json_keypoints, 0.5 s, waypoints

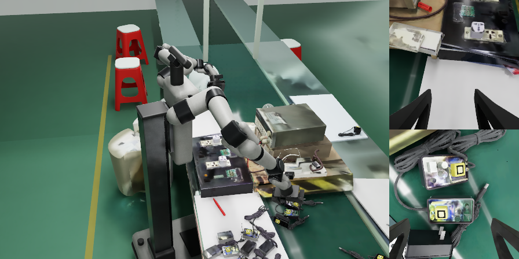R 381 -471 78, 34 -6 -94, 68 -67 29, 89. L 400 303 225, -14 -77 -62, -98 17 0, 46. Base. Camera -473 -1368 1277, 33 76 -56, 92 -40 0
{"right": {"points": [340.9, -463.7, 190.8, 344.2, -434.0, 62.4, 418.6, -507.7, 93.8]}, "left": {"points": [415.9, 396.1, 299.0, 367.2, 308.8, 225.0, 431.8, 297.4, 224.9]}, "base": [0.0, 0.0, 0.000]}

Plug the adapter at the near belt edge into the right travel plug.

{"right": {"points": [346.8, -470.3, 172.9, 349.9, -442.8, 43.9, 424.9, -515.8, 76.8]}, "left": {"points": [415.6, 395.8, 299.0, 367.0, 308.6, 224.8, 431.7, 297.2, 224.9]}, "base": [-0.1, 0.0, 0.000]}
